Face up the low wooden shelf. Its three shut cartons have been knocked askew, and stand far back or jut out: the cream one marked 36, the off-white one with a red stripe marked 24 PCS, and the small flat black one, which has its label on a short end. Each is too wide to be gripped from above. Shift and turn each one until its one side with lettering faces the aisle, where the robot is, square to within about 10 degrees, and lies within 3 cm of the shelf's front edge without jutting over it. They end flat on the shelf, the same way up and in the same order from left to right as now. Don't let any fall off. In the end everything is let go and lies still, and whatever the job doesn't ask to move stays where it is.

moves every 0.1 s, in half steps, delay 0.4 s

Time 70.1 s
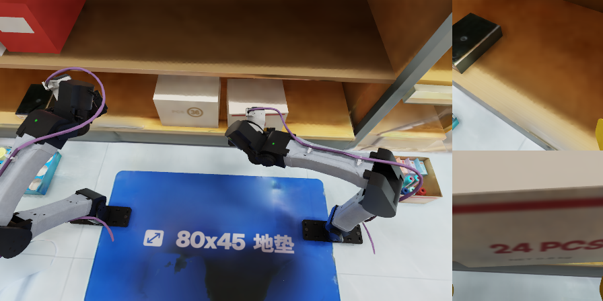C562 R520680368499561579600504499091 L390655373456552574586501551092

R501526545495500490500
R503528539494500492500
R504528531494500492500
R504526525496500492500
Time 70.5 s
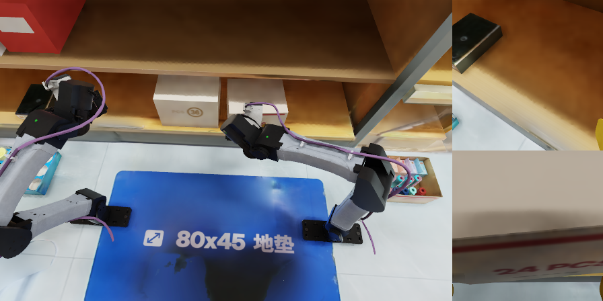C562 R520680372501561579600503496091 L390655373456552574586501551092

R503526522498502495500
R503526522498502495500
R503526522498502495500
R502522520
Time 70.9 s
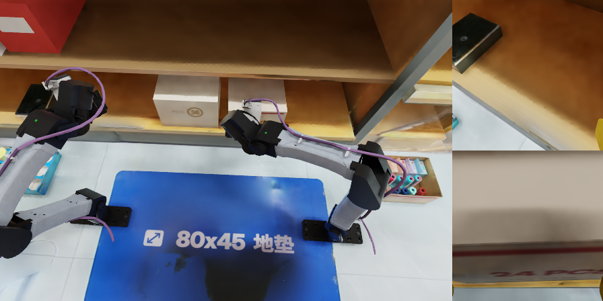C562 R520681374502562579600502496091 L390655373456552574586501551092

R502512513
R498498487
R496490463
R494474449
